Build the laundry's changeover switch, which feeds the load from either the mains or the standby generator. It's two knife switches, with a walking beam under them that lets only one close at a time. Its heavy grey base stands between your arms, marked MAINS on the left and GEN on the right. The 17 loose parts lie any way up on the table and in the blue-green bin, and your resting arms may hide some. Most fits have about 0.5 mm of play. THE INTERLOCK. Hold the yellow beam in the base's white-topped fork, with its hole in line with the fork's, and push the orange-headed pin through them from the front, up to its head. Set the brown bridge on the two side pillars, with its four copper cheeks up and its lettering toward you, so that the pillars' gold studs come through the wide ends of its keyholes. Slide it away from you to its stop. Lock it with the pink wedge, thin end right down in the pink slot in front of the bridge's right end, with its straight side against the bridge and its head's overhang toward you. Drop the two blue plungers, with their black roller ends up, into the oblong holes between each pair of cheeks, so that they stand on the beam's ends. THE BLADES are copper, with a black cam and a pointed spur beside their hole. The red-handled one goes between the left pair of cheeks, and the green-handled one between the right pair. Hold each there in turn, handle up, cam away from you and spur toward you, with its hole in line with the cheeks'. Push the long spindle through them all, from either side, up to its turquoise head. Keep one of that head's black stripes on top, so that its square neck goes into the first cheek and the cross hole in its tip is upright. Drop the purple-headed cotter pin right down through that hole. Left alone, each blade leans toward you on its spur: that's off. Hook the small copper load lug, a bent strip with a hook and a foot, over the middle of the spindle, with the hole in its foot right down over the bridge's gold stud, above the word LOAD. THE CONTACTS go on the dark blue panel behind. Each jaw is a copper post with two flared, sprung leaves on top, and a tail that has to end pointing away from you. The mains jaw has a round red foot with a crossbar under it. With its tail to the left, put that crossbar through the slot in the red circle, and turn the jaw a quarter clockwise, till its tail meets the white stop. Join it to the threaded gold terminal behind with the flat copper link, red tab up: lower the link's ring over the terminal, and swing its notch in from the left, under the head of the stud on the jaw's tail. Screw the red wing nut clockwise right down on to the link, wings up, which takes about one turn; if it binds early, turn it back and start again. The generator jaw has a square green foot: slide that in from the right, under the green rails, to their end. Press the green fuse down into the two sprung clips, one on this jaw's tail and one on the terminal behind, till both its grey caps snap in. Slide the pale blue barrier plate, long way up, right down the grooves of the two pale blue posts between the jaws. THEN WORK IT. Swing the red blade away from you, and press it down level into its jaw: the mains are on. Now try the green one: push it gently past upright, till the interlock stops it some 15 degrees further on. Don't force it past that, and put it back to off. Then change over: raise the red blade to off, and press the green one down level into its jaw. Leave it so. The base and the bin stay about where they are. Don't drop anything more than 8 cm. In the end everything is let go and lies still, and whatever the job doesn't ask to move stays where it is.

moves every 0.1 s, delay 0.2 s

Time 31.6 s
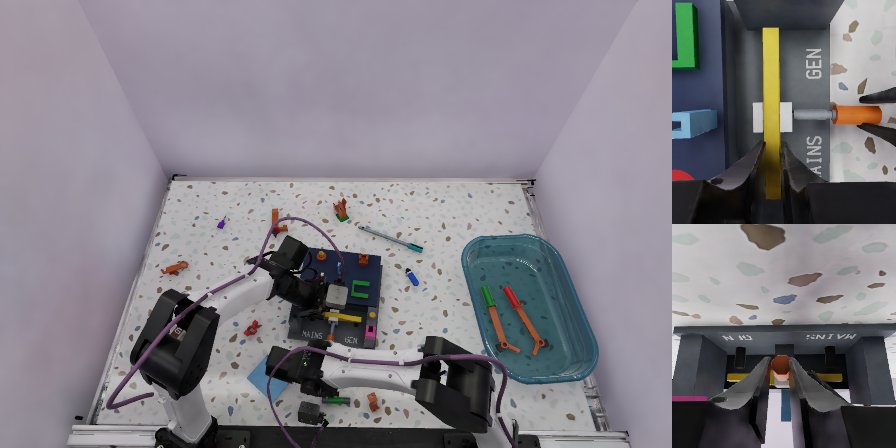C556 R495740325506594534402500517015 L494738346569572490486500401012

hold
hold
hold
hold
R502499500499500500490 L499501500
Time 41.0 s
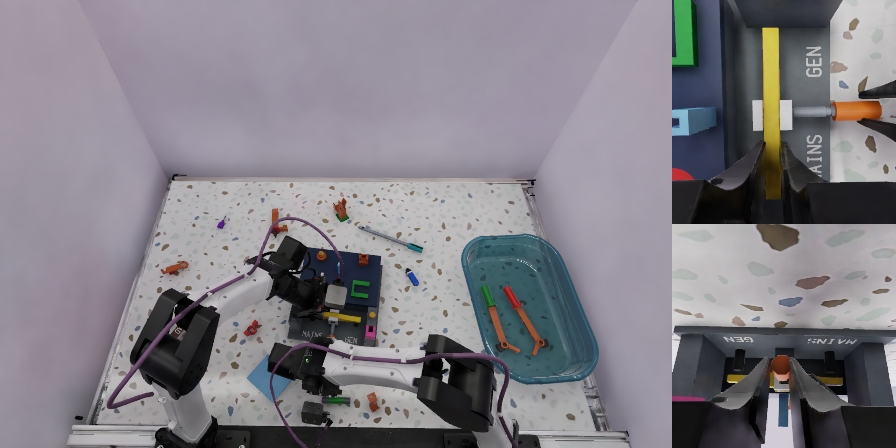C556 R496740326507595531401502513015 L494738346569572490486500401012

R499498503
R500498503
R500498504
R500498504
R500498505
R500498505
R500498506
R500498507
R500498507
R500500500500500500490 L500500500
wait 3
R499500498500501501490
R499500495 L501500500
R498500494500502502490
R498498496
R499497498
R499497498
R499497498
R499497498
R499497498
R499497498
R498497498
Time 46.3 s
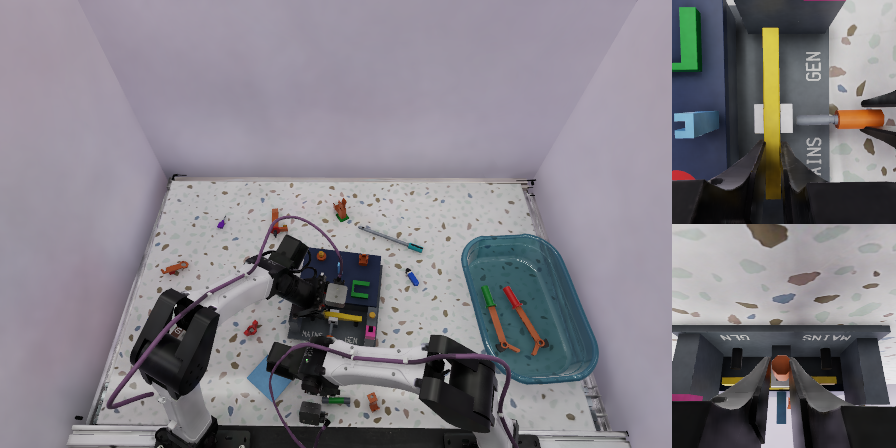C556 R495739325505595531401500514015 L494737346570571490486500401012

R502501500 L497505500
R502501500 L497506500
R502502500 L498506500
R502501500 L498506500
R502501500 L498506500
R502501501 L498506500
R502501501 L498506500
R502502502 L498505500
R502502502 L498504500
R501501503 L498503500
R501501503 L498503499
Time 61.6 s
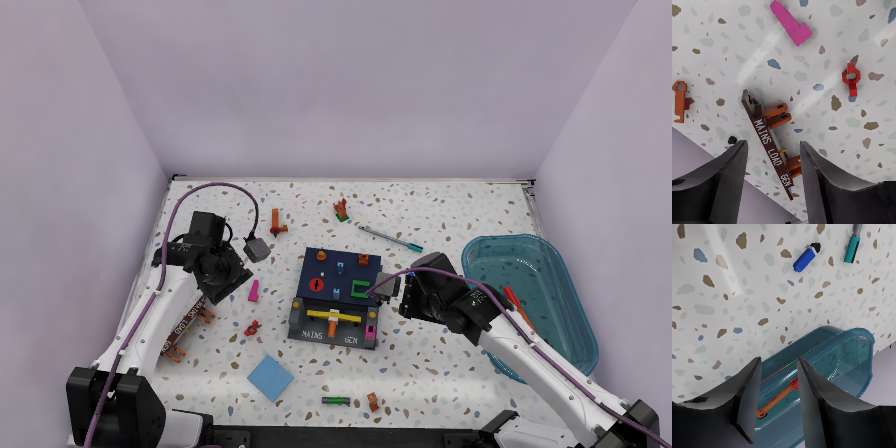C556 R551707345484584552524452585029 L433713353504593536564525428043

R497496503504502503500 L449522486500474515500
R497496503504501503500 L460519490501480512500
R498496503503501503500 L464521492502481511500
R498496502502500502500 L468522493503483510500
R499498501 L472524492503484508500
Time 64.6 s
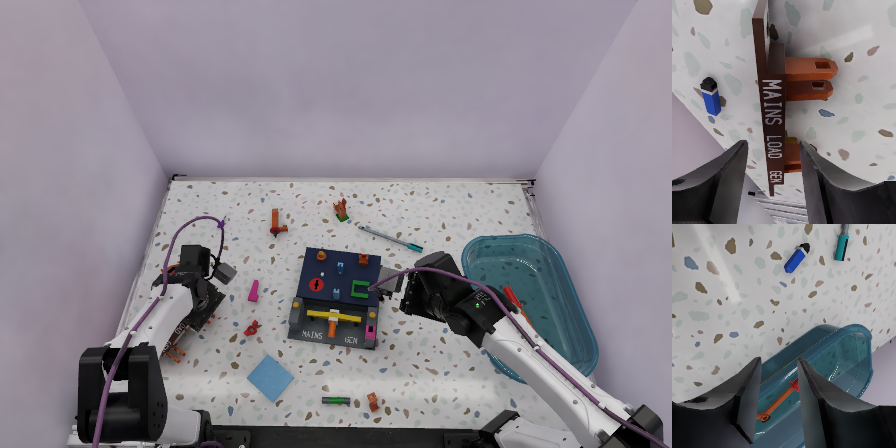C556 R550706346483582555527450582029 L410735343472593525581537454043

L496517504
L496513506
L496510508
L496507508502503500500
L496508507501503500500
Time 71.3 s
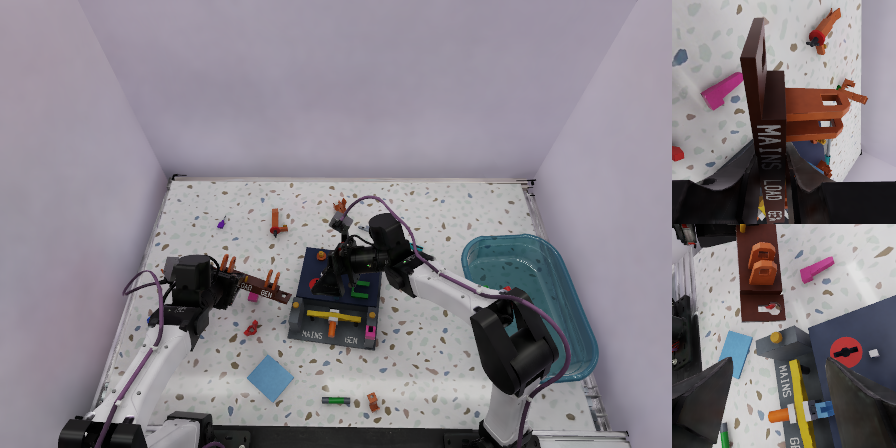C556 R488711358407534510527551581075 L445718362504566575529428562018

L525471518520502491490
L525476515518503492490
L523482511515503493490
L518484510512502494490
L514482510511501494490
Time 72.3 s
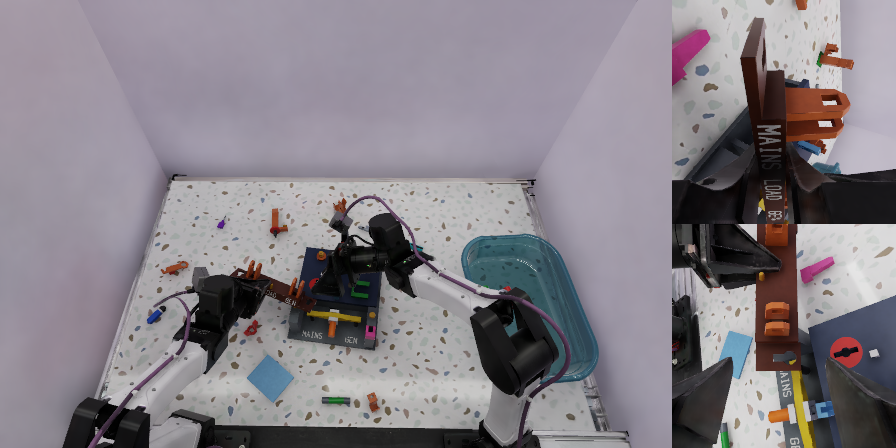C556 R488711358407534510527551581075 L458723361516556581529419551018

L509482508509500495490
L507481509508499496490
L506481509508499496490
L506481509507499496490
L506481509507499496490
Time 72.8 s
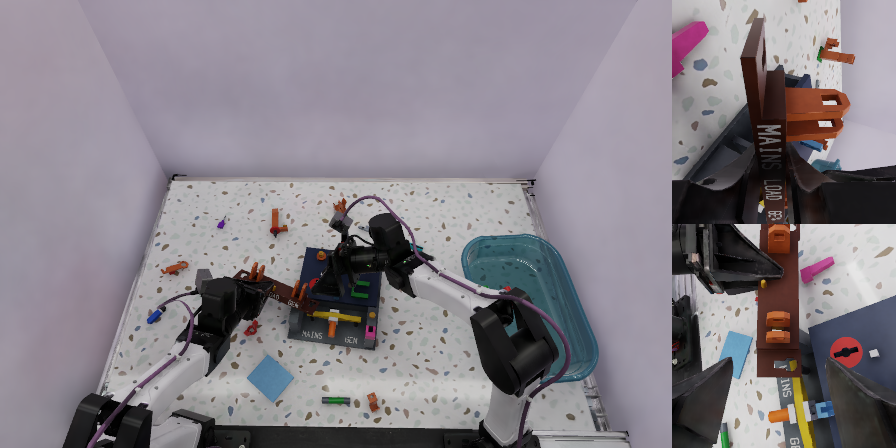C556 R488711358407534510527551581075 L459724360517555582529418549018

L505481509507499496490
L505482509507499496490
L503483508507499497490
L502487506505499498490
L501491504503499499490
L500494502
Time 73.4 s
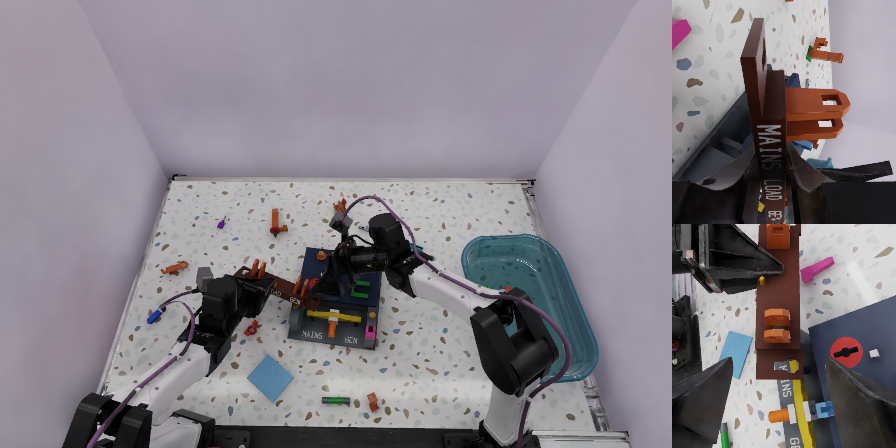C556 R488711358407534510527551581075 L460721362518550584526415545018

L500495502
L500496501
L500496501
L500496501
L500496501
L500496501
L500498500
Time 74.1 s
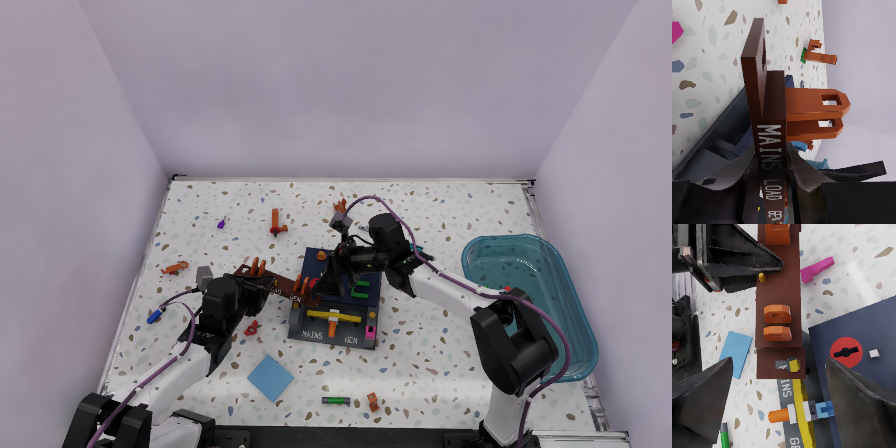C556 R488711358407534510527551581075 L460720362518550585526414545018

hold
L500502499
L500503499
L500503499
L500503499
L500503499
L500503499
L500502499
hold
R495499499501499499500
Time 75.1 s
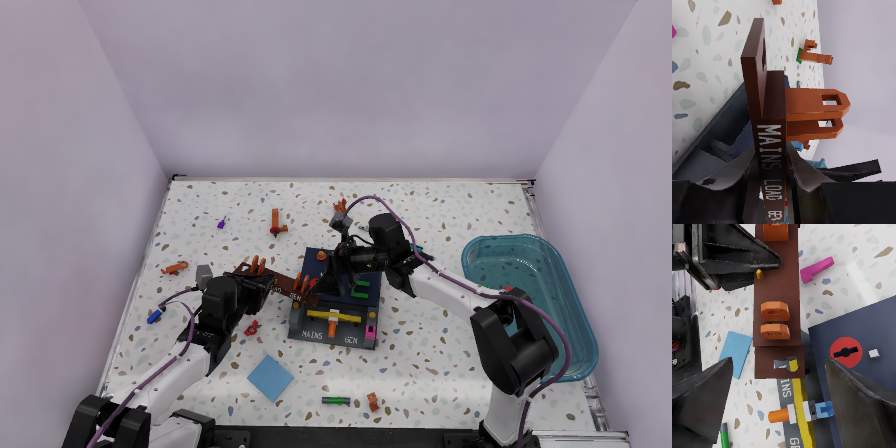C556 R488711358407535510528551581075 L460719363518549585526414544018

R489499498502499499500
R482502499
R478507500
R477513503
R477516506
R476513507
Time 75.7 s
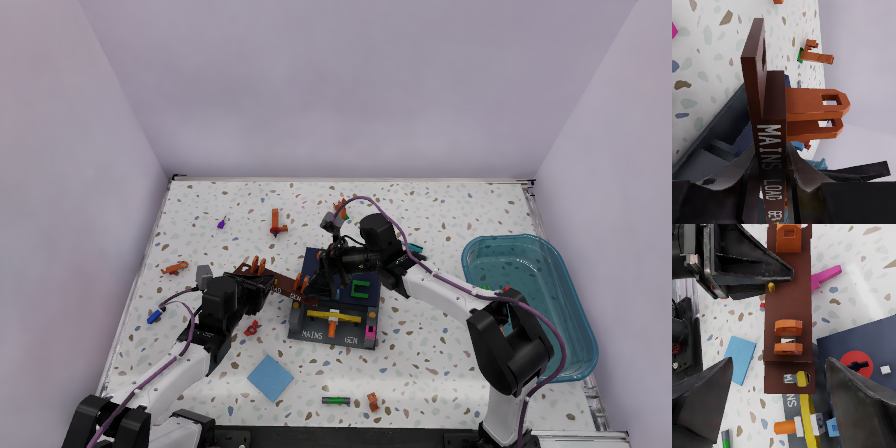C556 R482711357407535508526550583075 L460719363518549585526414544018

R475510508
R474507508
R477506508502501502500
R481505507
R485505507
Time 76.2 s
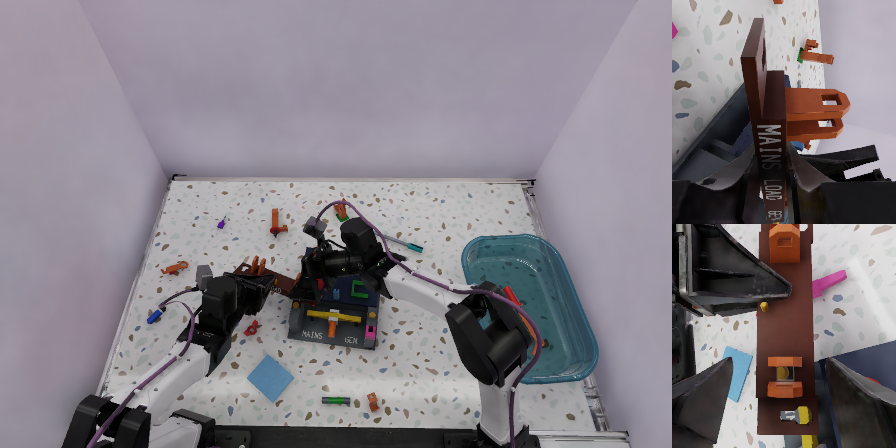C556 R473716357407537508527550582075 L460719363518549585526414544018

R487504506
R488503506
R488503505
R488503505
R490503505
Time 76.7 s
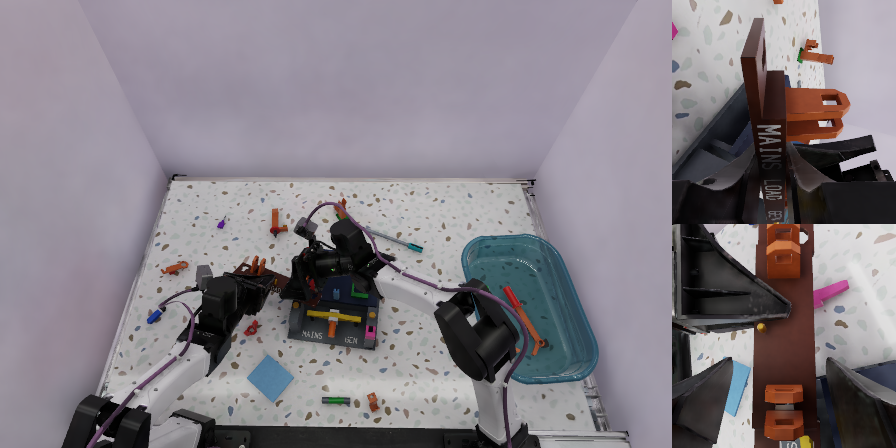C556 R469717358407537508527550582075 L460719363518549585526414544018

R491503505
R492503505
R493502505
R495502504
R496502504
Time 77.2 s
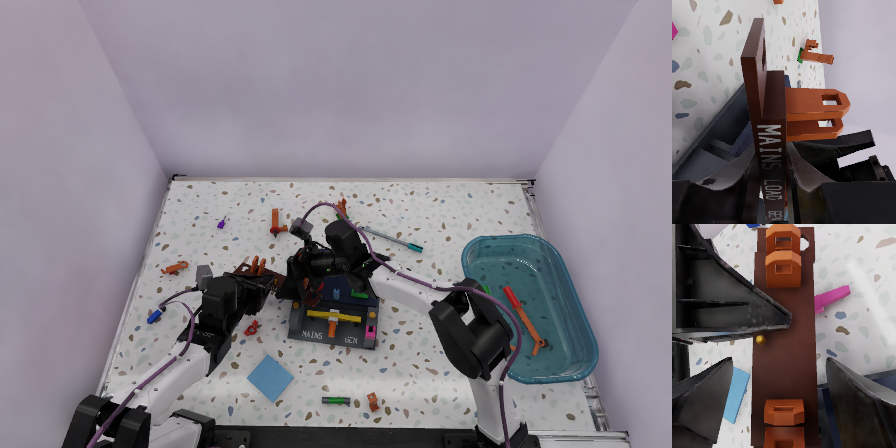C556 R467718358407537509528550582075 L460719363518549585526414544018

R496501504
R497501503
R498500502
hold
hold
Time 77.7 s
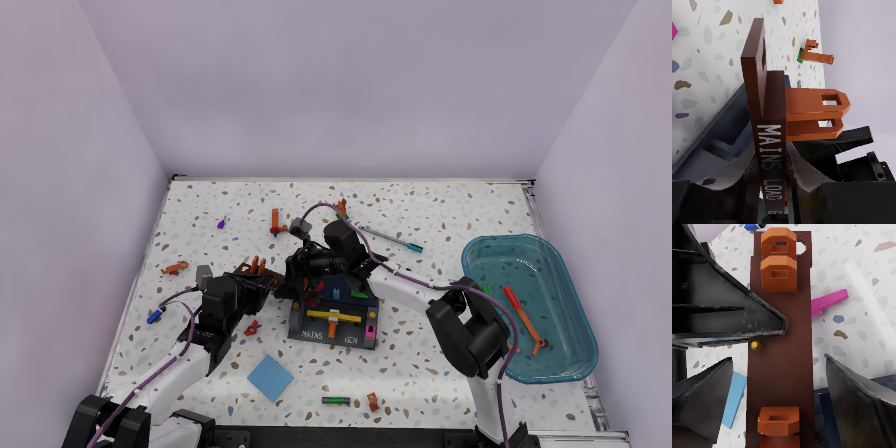C556 R466719359407536509527550582075 L460719363518549585526414544018

hold
hold
hold
R500501500500500500460
R500501499500500500460
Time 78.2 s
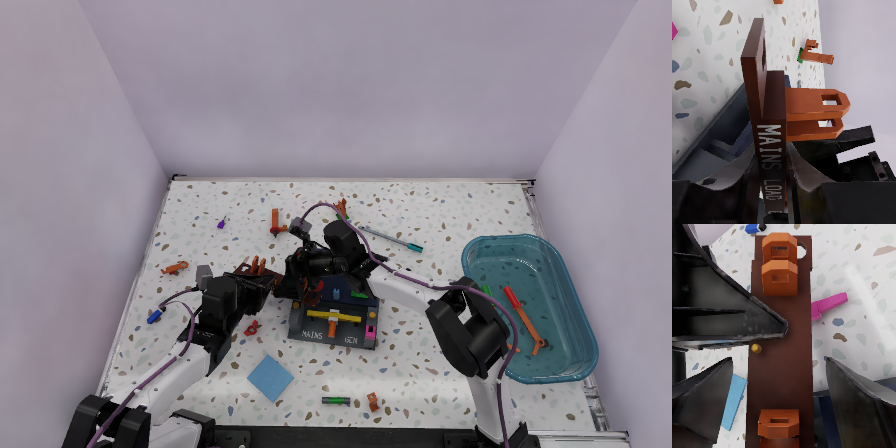C556 R466718359407535510527549583075 L460719363518549585526414544018

R500501500500500500460
R501501500500500499460
R500501500500500499460
R500501500500500499460
hold
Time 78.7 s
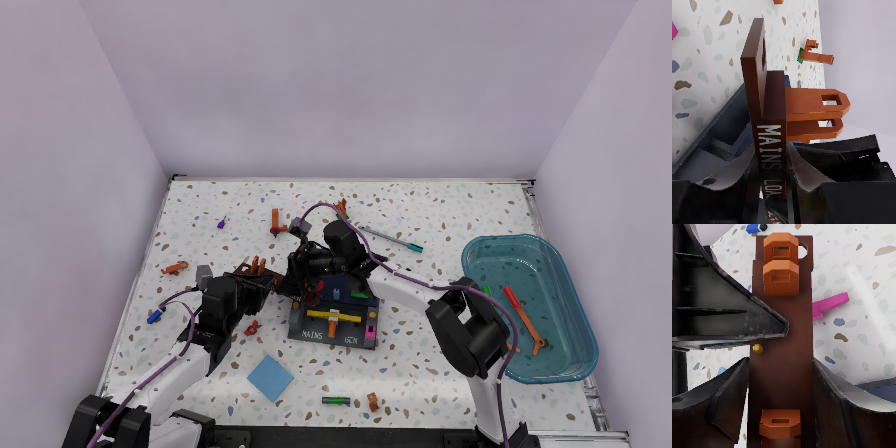C556 R466718359407535509527550583048 L460719363518549585526414544018

hold
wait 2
L500500500500500500516
L500500500500500500516
L500501500500500500516
R500497500
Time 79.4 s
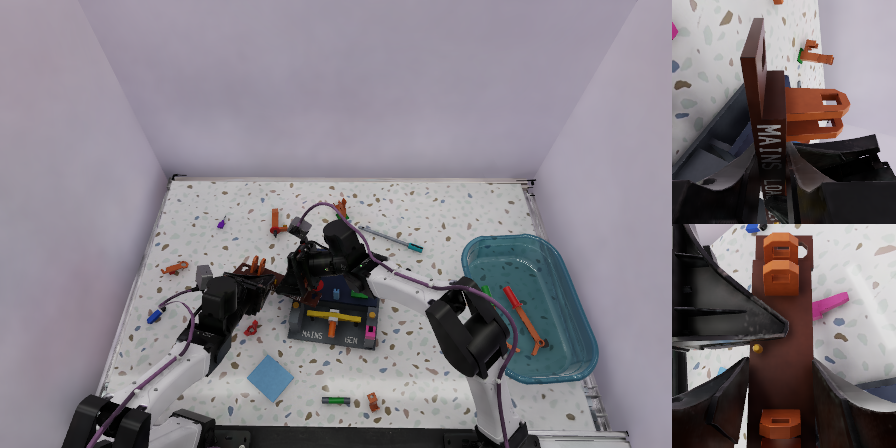C556 R466719359407537510528550582048 L460719363518549585525414544031

R500494500
R500494500
R500494500
R500494500 L499498494
R500494500 L498496490
R500495500 L497494486
R500495500 L497496487
R501498501 L498498488
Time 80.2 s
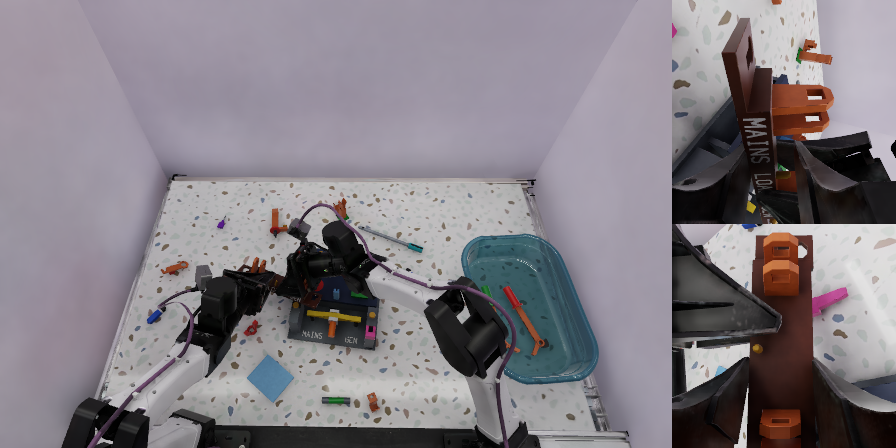C556 R466719359407536509527550582048 L460718362517548586525414544033

R502499501 L498500489
R502499501 L498500488
R502500501 L498499487
R502500501 L498500487
R502500501 L499501489
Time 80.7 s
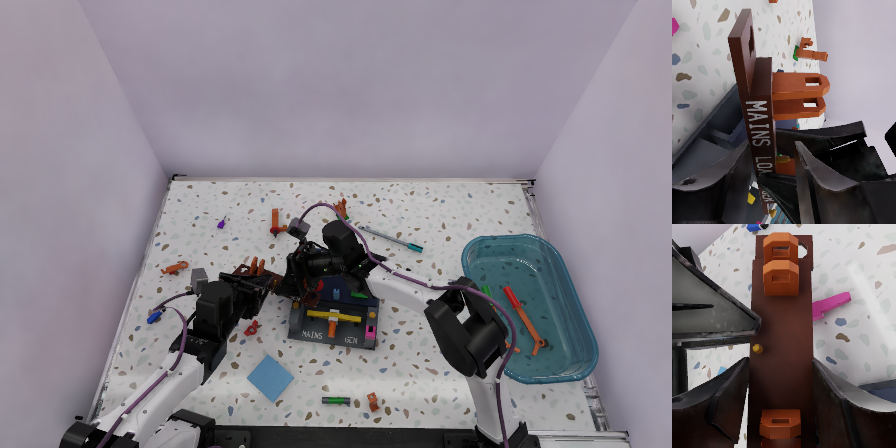C556 R465719359407535508526550583048 L459715359517548586526413543034

R502500501 L499503492
R502501501 L499504494
R502501501 L500505495
R502500500 L500505496
L500505496
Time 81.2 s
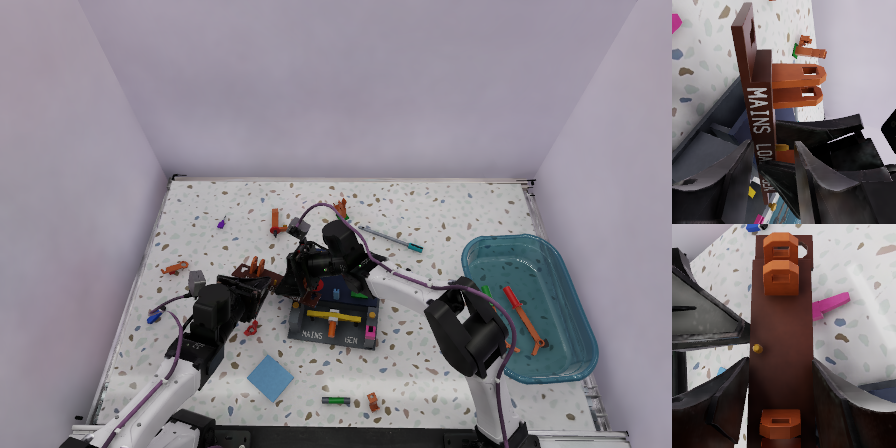C556 R465719359407536509527550583048 L459714357517548586526413543034

L499505496
R500498499 L499506496
R500497499 L499507497
R500497499 L499506498
R499497499 L499505498
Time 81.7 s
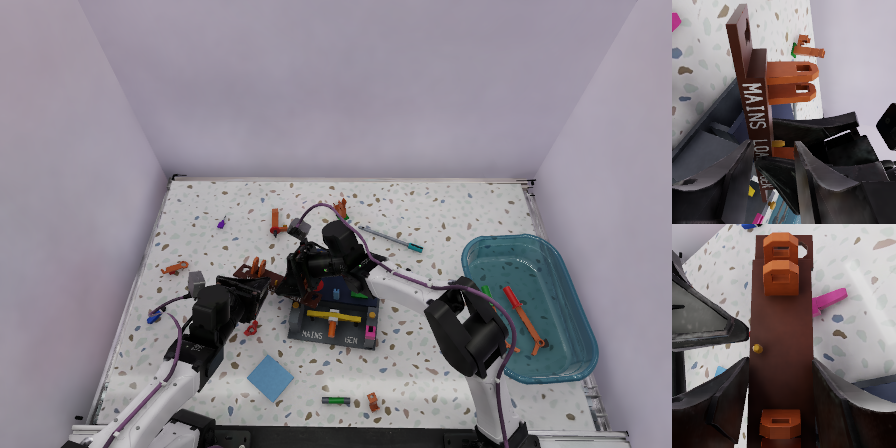C556 R466720359408537509528550582048 L459714356517547586525413542034

R499496499 L499505499
R499496499 L499504499
R499496499 L500503499
R499496500 L500502500
R499497500
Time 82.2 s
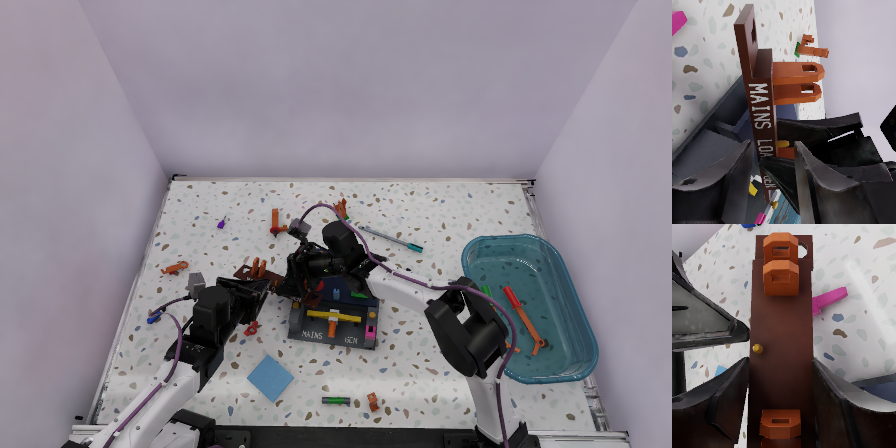C556 R466720359408537509528550582048 L459715356517549586526414544034

R499498500
R499498500
hold
hold
hold
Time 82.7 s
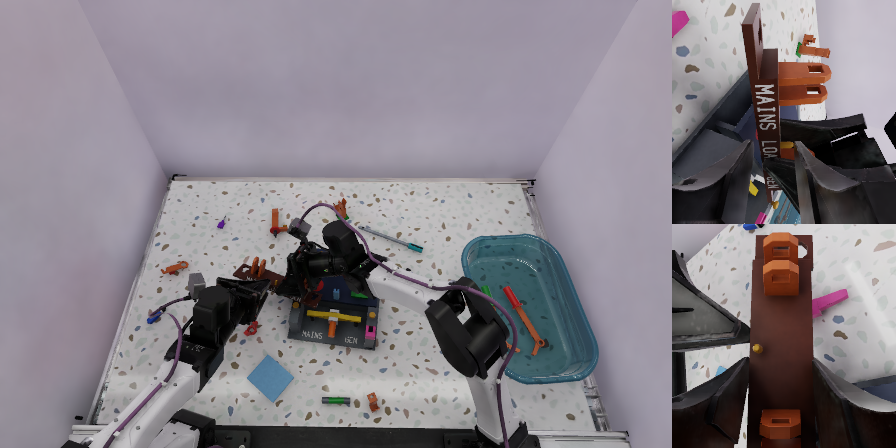C556 R466719359407536509528550582048 L459715356517549586526414544034

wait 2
L500496500
L500493500
L500487499
L500480500
L500467501
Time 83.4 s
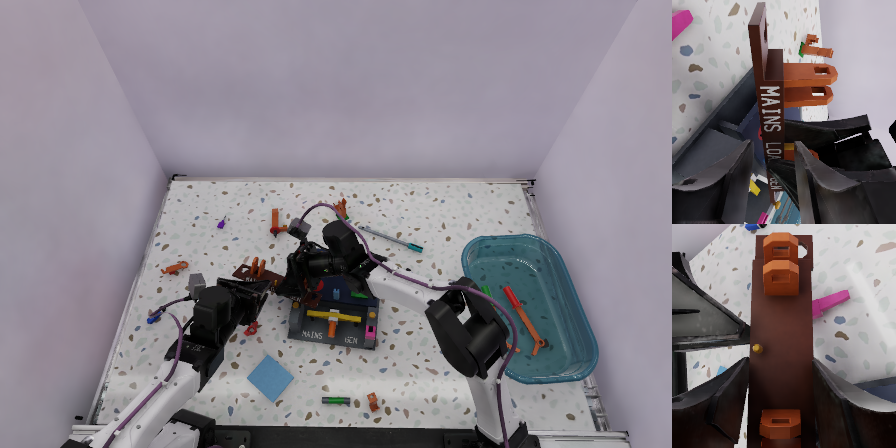C556 R466719359407536509527550582048 L458717355517551584526415546034

L501457502503500499500
L502449500501505503500
L502447497499509507500
L499460497495513513500
L495475497492516518500
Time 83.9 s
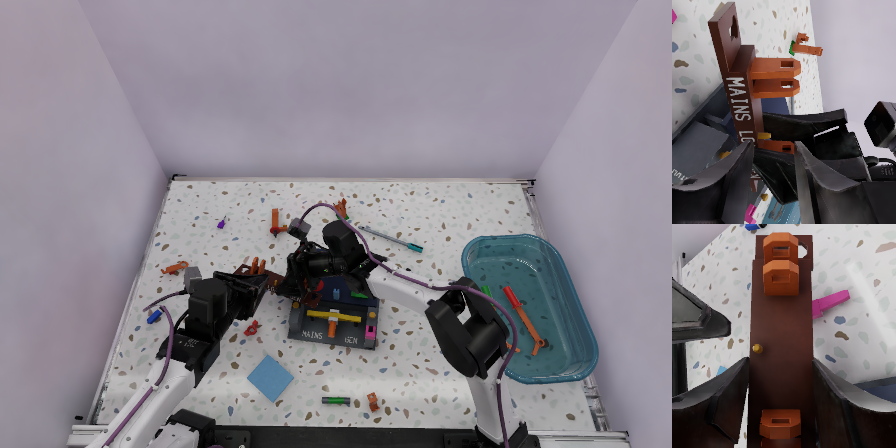C556 R466719359407536509527550582048 L459704356519551584528415545034

L491494496489518521500
L490503495486520522500
L490501493487523520500
L490497494489524519500
L489496494490526517500
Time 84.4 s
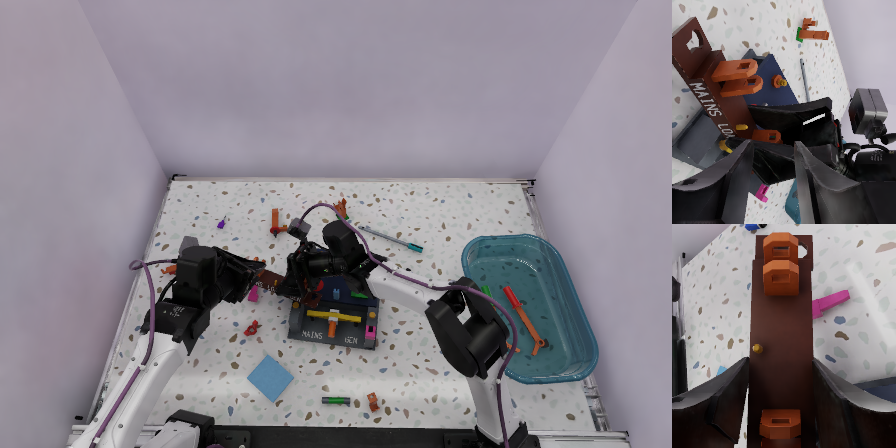C556 R466719359407536509527550582048 L457698357521564574551428547034

L489497492490527516500
L486497495491528514500
L485496498492528512500
L486508502494522509500
L489520504495516506500
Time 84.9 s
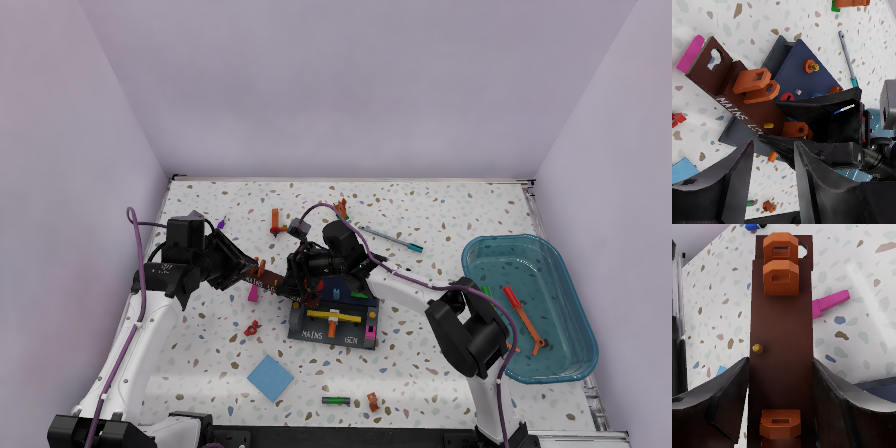C556 R466719359407536509527550582048 L451697359527577558573444540034

L494527498495511504500
L497526496496507502500
L499518495498505501500
L500508499500504500500
R502500500499502499490 L499499503503503500500
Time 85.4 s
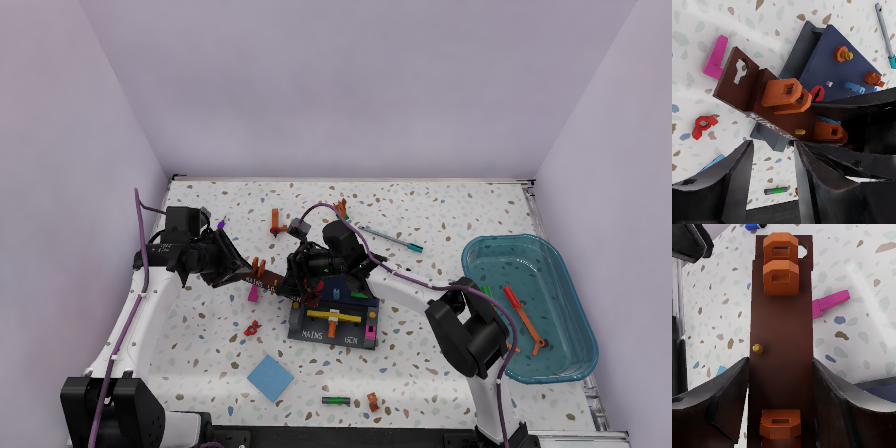C556 R466719359407536509527550582048 L449706359529583547580452536034

R505499499498503497490 L499497504503503500500
R510496498496506494490 L499497503503503500500
R516493496494508491490 L499498503502502500500
R525493492490512486490 L499498503
R532495489487514482490 L500498502
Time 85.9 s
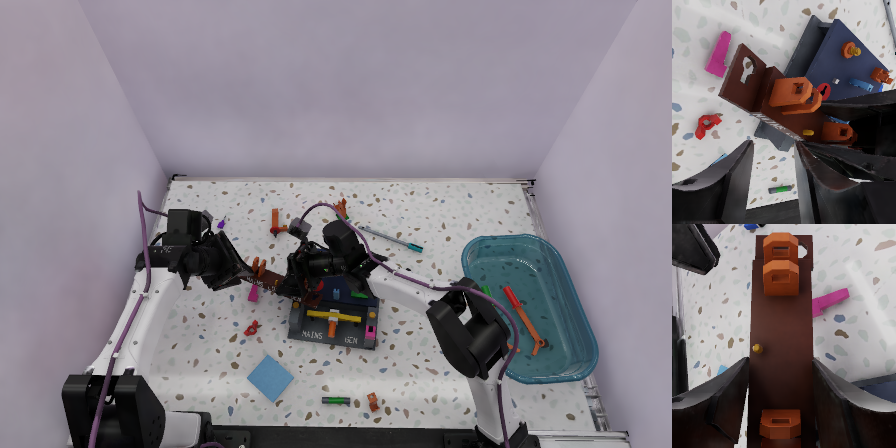C556 R467718359408538510530550581048 L448707359530583548581452534034

R539496483490511481490 L500498501
R543497479495507481490 L500498501
R534502482497504485490
R534506482504498488490
R535512482510493490490
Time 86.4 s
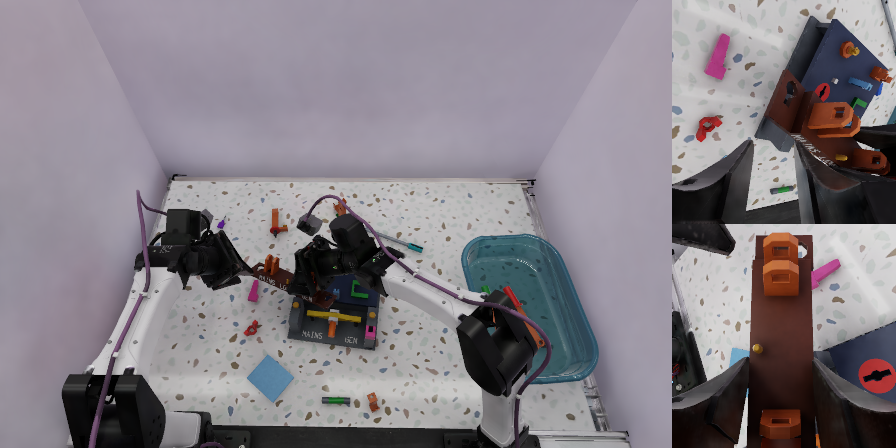C556 R477708354415550517543548577048 L448707359530582548581451533034

R537518482514489491490
R535515483518487493490
R530510487521485496490
R526509486522483497490
R522509487523482499490 L500498501
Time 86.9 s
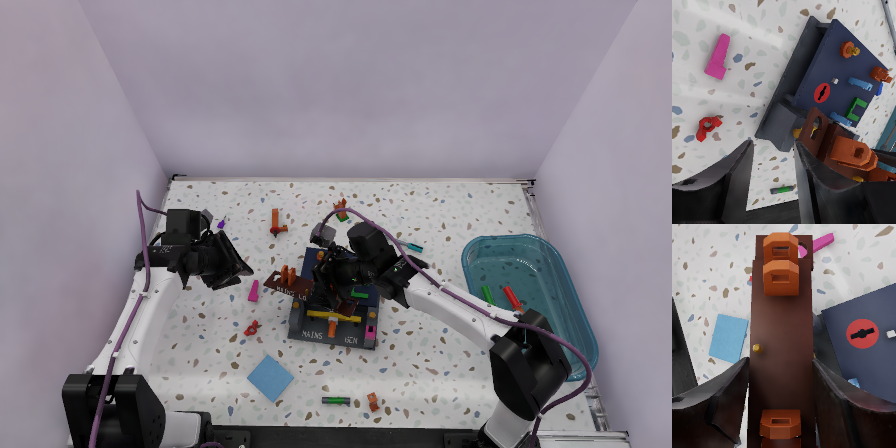C556 R488708348417553517537530588048 L448707359530583548581451533034

R519509488523482500490
R518513490523484501490
R516516492522486501490
R510523495515490500490
R504526498508494500490
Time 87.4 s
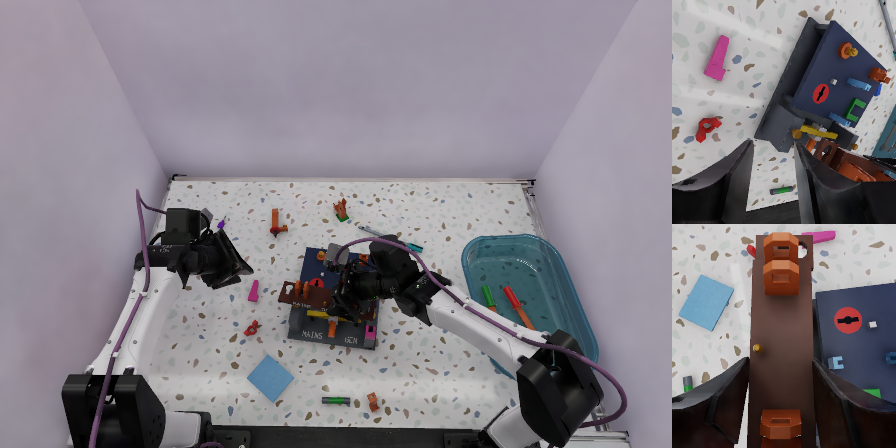C556 R497710343414549515520504598048 L448706359530582548581451533034

R500527501503496499490
R500526500
R501528500498498498490
R502531498496499497490
R503533497494499496490
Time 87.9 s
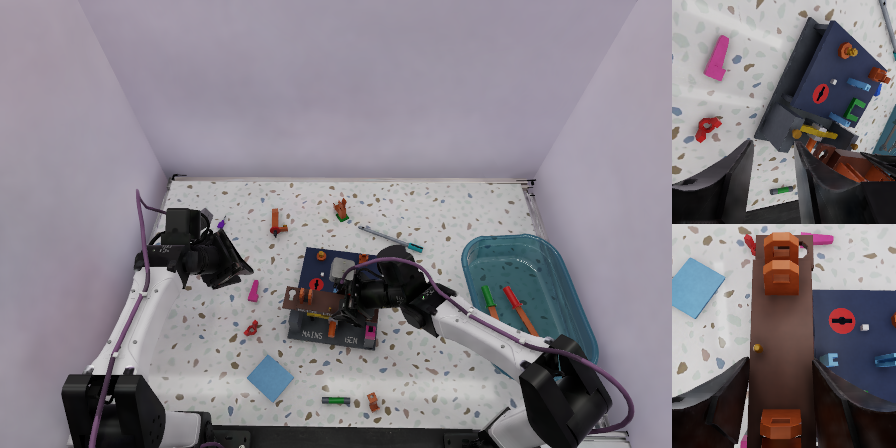C556 R497712343413546516515494599048 L448706359530582548581451533034

R503533496494500496490
R503532496494500496490
R503533496494500496490
R503530497494500496490
R503528497494500496490
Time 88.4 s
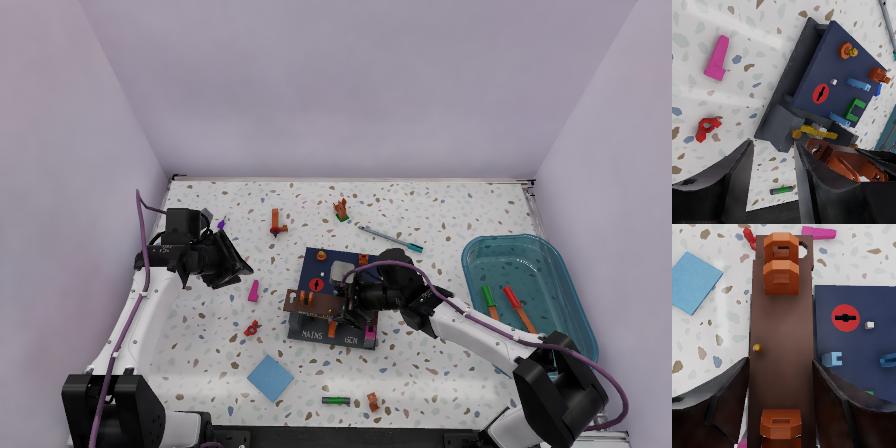C556 R498716343413547515514495599048 L448706359530582548581451533034

R503525496494500497490
R503523496495500497490
R503524496495500497490
R503524496494500497490
R503521496495500497490
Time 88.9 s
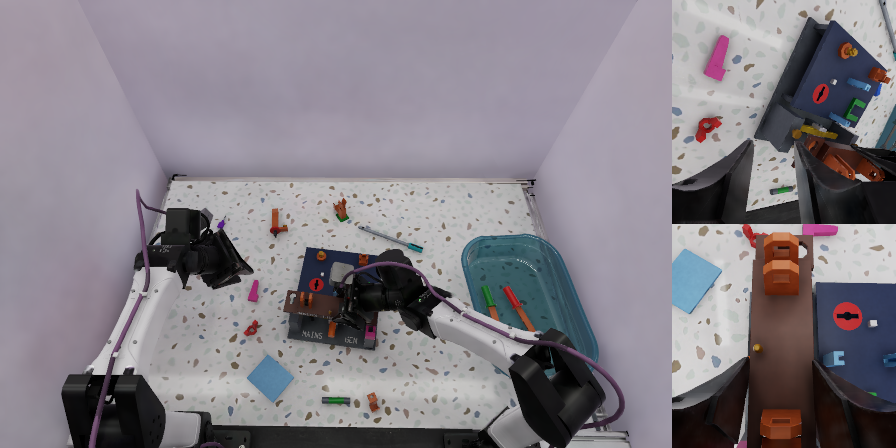C556 R497717343413547515514495599048 L448706359530582548581451533034

R502514497496500498490
R501504498
R499498500
R499498500
R499498500
